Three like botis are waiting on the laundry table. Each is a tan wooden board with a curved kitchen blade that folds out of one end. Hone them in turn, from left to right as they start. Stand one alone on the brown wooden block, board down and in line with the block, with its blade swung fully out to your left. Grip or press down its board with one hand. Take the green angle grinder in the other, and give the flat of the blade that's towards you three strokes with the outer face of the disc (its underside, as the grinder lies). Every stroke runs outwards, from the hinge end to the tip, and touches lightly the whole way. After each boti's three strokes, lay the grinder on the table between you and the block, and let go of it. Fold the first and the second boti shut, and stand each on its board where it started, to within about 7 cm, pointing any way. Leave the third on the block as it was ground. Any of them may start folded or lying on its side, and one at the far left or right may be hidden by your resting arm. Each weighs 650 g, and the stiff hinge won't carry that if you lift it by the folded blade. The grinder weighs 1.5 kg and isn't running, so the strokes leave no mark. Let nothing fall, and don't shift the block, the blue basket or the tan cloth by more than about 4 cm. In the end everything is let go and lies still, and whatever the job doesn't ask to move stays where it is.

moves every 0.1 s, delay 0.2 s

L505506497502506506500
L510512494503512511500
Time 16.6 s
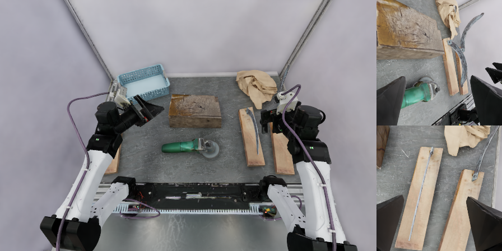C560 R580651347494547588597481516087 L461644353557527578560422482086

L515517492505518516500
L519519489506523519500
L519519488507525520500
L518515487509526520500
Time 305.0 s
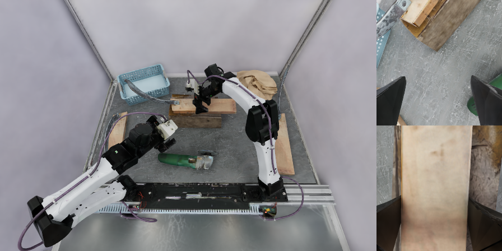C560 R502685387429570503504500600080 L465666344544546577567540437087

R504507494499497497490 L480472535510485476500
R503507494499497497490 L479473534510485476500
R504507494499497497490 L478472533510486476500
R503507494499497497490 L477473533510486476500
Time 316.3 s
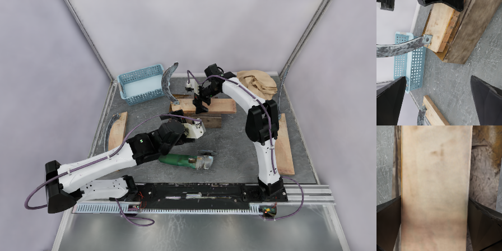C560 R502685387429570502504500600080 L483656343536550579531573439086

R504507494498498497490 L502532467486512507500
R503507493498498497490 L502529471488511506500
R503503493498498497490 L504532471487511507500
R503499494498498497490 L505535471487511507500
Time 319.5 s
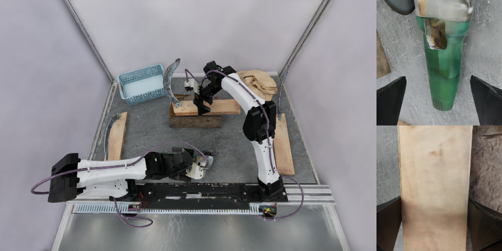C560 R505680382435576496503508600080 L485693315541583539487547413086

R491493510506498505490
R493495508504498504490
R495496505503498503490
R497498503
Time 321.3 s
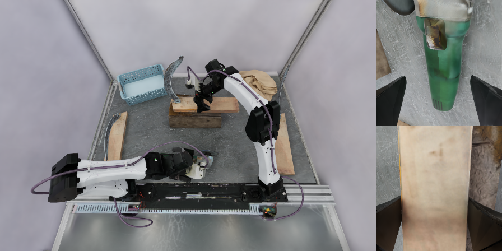C560 R510679382433574502512508599080 L485693315541583539486547413086

R547481507506532500490
R545490506506532500490
R545499505504533499490
R546504505504533498490
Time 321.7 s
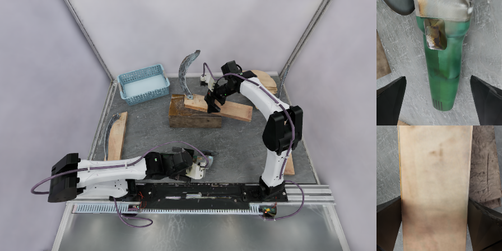C560 R522673380434573520535507593080 L485693315541583539486547413086

R547504507505534499490
R548503508507535499490
R549501508508535500490
R549501508509535500490
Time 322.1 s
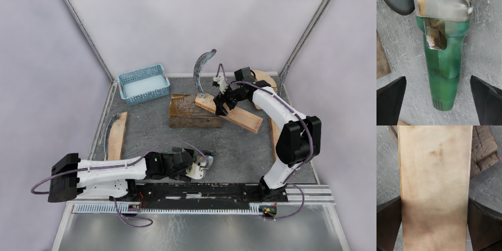C560 R537675376443573537562508578080 L485693315541583539486547413086

R548503508509535500490
R548509507509535499490
R548514506508536498490
R546522505507536497490
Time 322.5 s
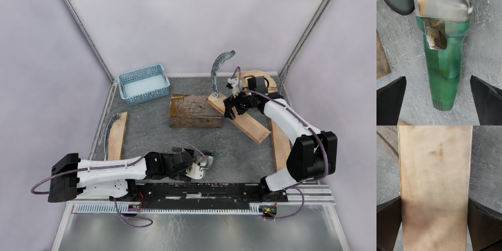C560 R549677372455572553581508558080 L485693315541583539486547413086

R546526505507536497490
R537519510507529497490
R535521510507528496490
R533521511508527495490
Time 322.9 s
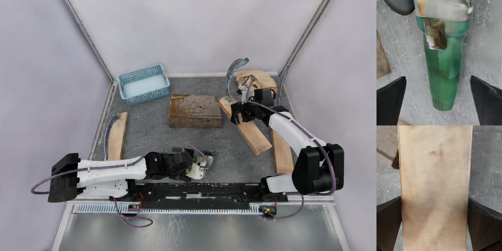C560 R557685367468574559592509539080 L485693315541583539486547413086

R532523509509526494490
R532524506507525494490
R530519507507523494490
R528513510509521494490
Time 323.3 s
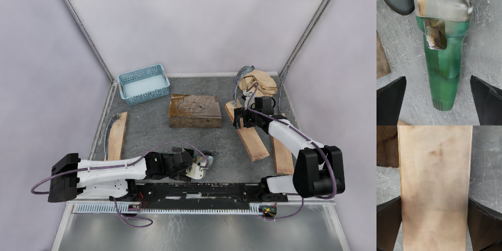C560 R563694364480576562597508523080 L485693315540583539486547413086

R525509512509519494490
R523507511509517494490
R522506511508516494490
R522507510508515494490
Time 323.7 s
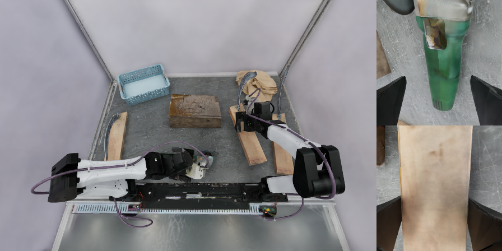C560 R565698364485576563599507515080 L485693315540583539486547413086

R522508509507514493490
R522509508507514493490
R522508507506514493490
R520507508506513494490
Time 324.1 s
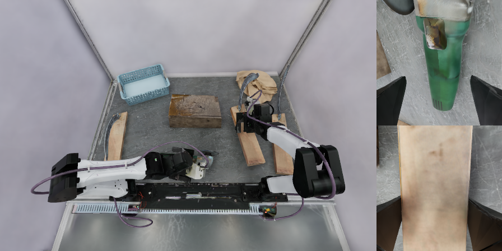C560 R566700363488575565599507511080 L485693315540583539486547413086

R519505509506512494490
R518504509506511494490
R518504509506510493490
R518504508506510493490
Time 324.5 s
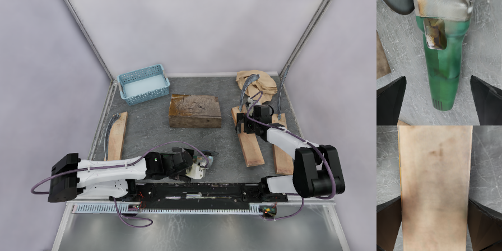C560 R567700363489575565599507509080 L485693315540583539486547413086

R518504508505510493490
R517503508505510494490
R515500509505508494490
R512498510505507495490
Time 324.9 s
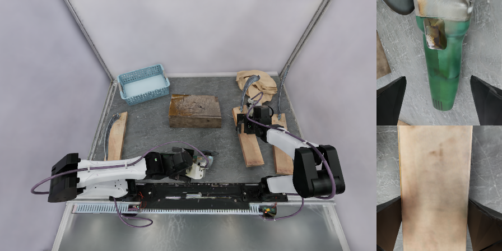C560 R568702363493575566600505505080 L485693315540583539486547413086

R509498508504505496490
R506498505502503497490
R503499502
hold
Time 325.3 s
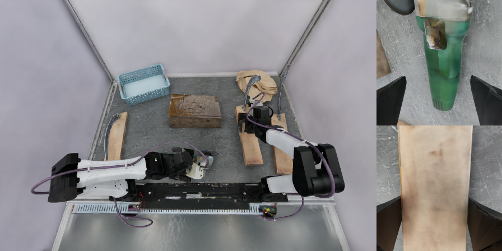C560 R571701365499572569600501500080 L485693315540583539486547413086

hold
hold
hold
hold
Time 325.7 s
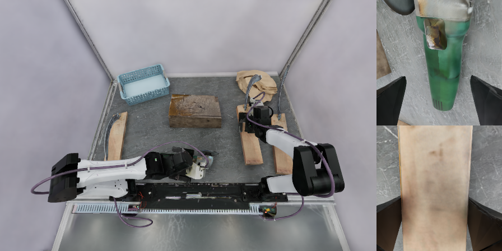C560 R571702365501572569600500499080 L485693315540583539486547413086

hold
R499507499
R500514499
R500519499
R499521499
R499517500
R499511503503499501490
R499509499501499501490
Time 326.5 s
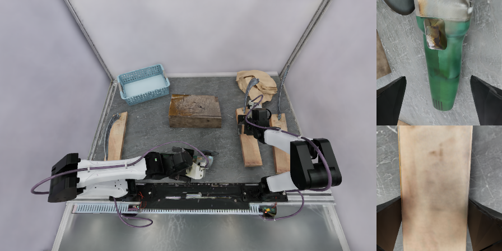C560 R572709364501575567600500499080 L485693315540583539486547413086

R500511494498499500490
R501515487495499500514
R501520482492499500507
R501515480493499500507
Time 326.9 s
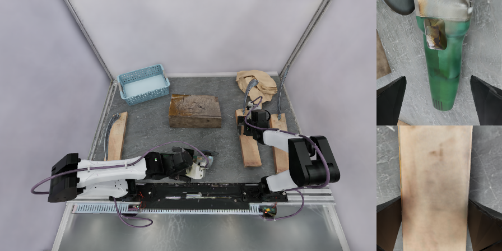C560 R571709364501574568600500499080 L485693315540583539486547413086

R502514474492499499500
R502506470493499499500
R502496469496499499500
R502483475501499500500
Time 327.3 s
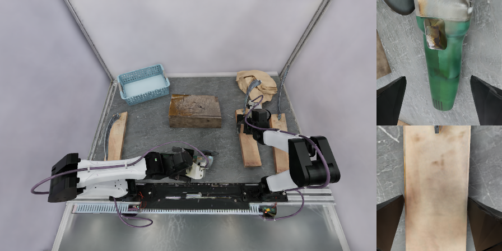C560 R571706367500569572600501499086 L485693315540583539486547413086

R502479478503500500500
R502497476497500499500
R503517473490500498500
R502535471484499497500
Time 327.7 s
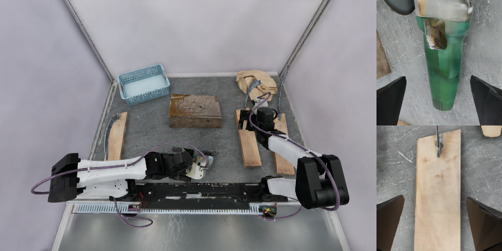C560 R571688369499553585600503499086 L485693315540583539486547413086

R502540471482499497500
R502540471483499497500
R502539472483499497500
R502536473484499497500
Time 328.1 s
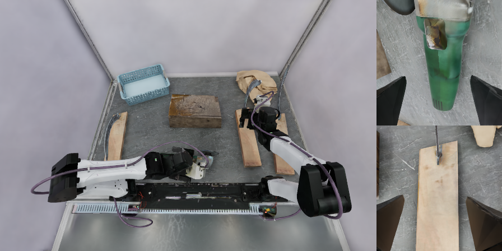C560 R571689367500554584600502499086 L485693315540583539486547413086

R502527479487500498500
R502516486492500499500
R501508492495500499500
R501504496
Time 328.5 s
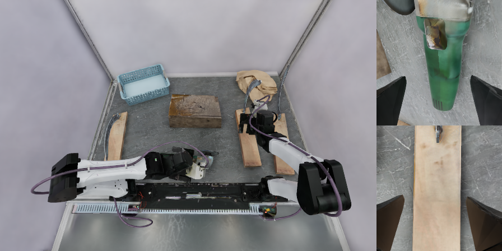C560 R571696362500563578600501499086 L485693315540583539486547413086

hold
hold
R500498502
R500497502
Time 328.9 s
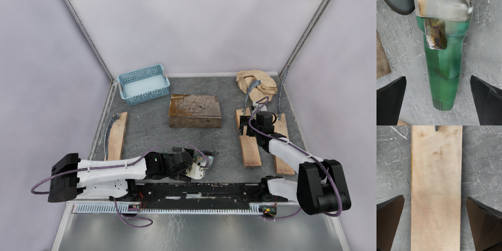C560 R572698361500565576600500499086 L485693315540583539486547413086

R499497503
R500497502
R500497502
R499497502
R499497502
R499498502
R497478505
R494458507502499499500
R492438511
R493426512503499499500
R496431511499500499500
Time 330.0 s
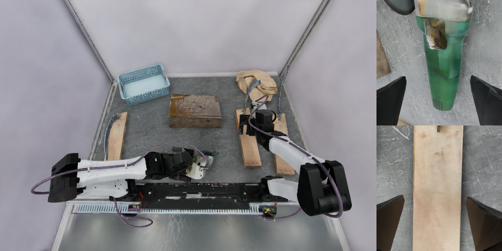C560 R570690363500564577600499501086 L485693315540583539486547413086

R499442509494500498500
R501451515491500498500
R502457521488500499500
R505463527487501500466
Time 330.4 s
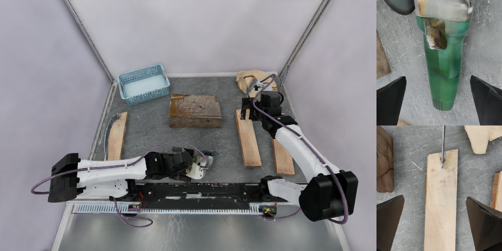C560 R568666371500560580600499501086 L485693315540583539486547413086

R506464531486500501466
R506465533486500501476
R504465533485499501500
R501480517487498501500
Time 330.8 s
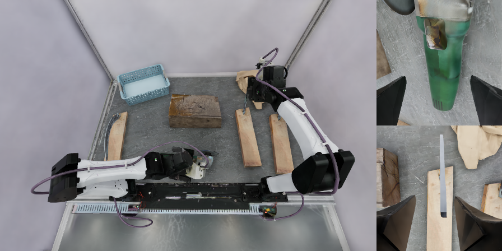C560 R570650387502567574600499499052 L485693315540583539486547413086

R501494500489498501500
R503507484491498500500
R503504486494498500500
R502499492497498501500
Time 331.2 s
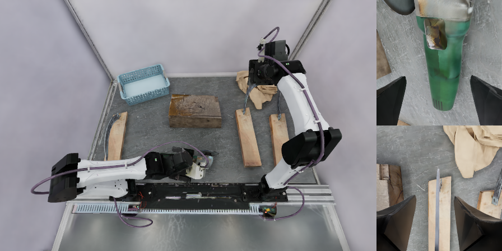C560 R570647391501573568600499499052 L485693315540583539486547413086

R502498495
R502496496
R501494499
R500494500
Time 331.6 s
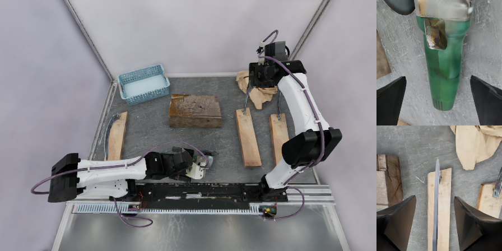C560 R571648389500576565600500500052 L485693315540583539486547413086

R499493501
R499495501
R500496501
R500497501
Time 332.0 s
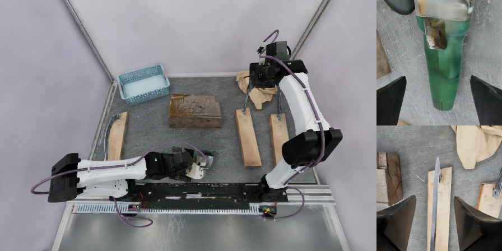C560 R570647389499575566600500501052 L485693315540583539486547413086

hold
hold
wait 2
R500499499501501500463
R500499498501501499463
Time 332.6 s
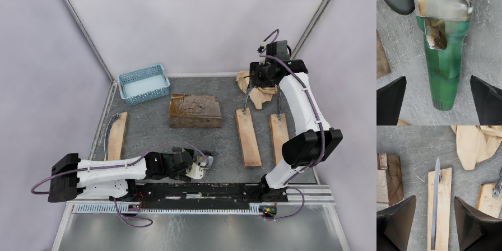C560 R570647389499575566600500501047 L485693315540583539486547413086

R500500498501501499460
R499502499500501500483
R500505500499501500491
R499506501
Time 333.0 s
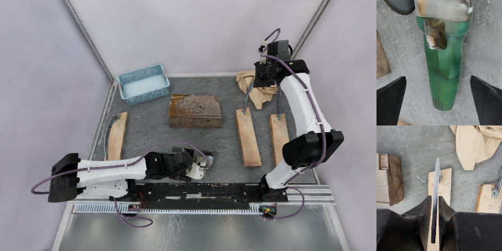C560 R571645388500574567600499501003 L485693315540583539486547413086

R499506501
R499506500
R499508493501501501499
R499510485502501500499
R500509479510501501498
R500508476516501501498
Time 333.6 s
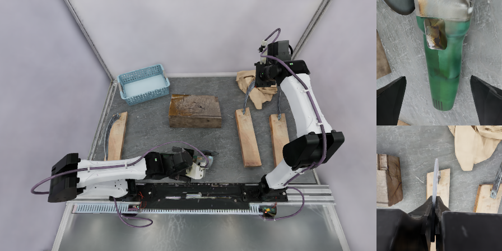C560 R571645388500572569600500501003 L485693315540583539486547413086

R501512470518501501498
R501515469518502501498
R501517468518502501498
R501519468518502501498
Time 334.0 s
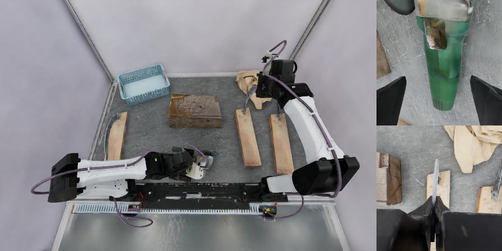C560 R571647375500555583600500501003 L485693315540583539486547413086

R502522468518502501498
R502524468518502501498
R503527468518502501498
R503529469517502500498
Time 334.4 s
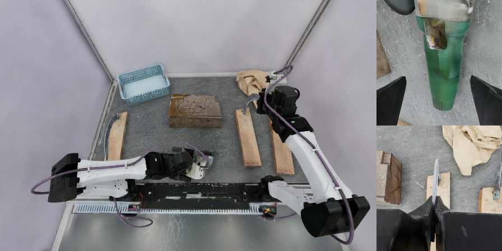C560 R571651363500535594600499501003 L485693315540583539486547413086

R502532473513502500498
R501532478508501500498
R501530484504501499498
R501527488502501499498
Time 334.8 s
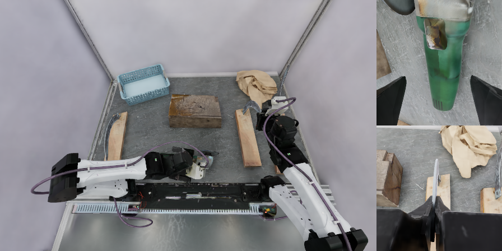C560 R571657354499518598600499501003 L485693315540583539486547413086

R500526491
R500523494497501499498
R500520497495501499498
R500513499489501500524
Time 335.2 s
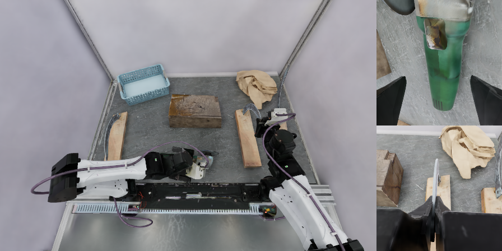C560 R571659351499511599600499501003 L485693315540583539486547413086

R500506500483501500524
R500506501476501499521
R500501502473500499500
R501506500471500498500
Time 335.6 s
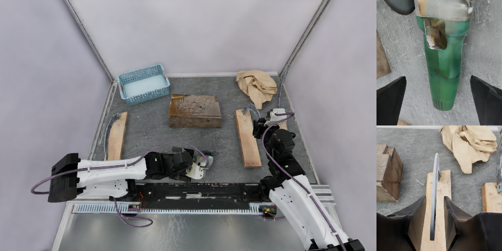C560 R570659351500523597600500500026 L485693315540583539486547413086

R501514496468500498500
R500516494468499498500
R500515493468499499500
R501513492468500499500
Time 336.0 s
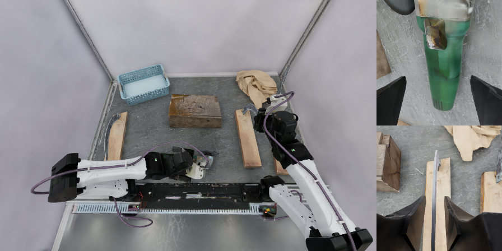C560 R570658353501544590600500500026 L485693315540583539486547413086

R501511491468500499500
R500510490468499499500
R501512489468499499500
R501509488469500499489
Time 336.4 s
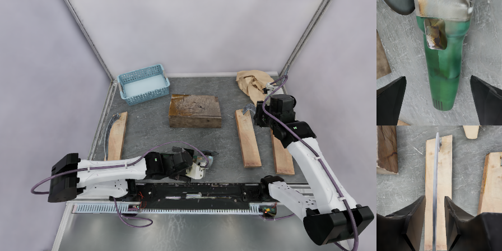C560 R570660354500567574600500500026 L485693315540583539486547413086

R501509487468500498489
R502509487475500499492
R502508486483500499500
R503508485489500499500
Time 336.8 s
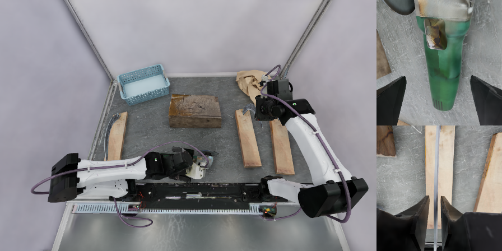C560 R570660356500583556600499500015 L485693315540583539486547413086

R502504489493500500500
R501502493495500500500
R501501495496500500500
R501500497497500500500
